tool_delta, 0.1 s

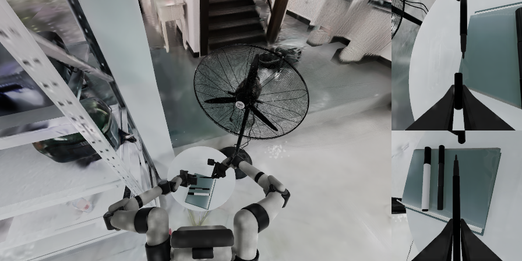R 81 1094 496, -60 75 -28, 5 38 92, 9. L -58 1097 504, 61 64 47, -3 61 -79, 10. Camera 1182, -2 77 64, 100 3 0

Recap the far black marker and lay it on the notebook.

R502502497499500500491 L503498500500499500490
